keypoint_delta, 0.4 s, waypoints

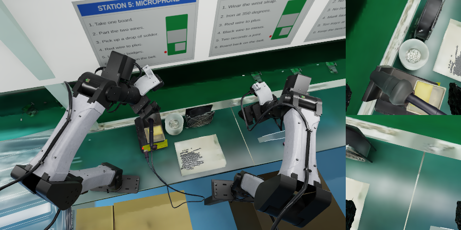R 301 625 360, -24 84 48, 90 1 44, 94. L -80 556 360, 49 81 34, 56 1 -83, 90. Camera 824, 0 88 48, 100 0 0

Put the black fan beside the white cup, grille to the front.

R500500500496501497504500502 L448487464504494523489500501
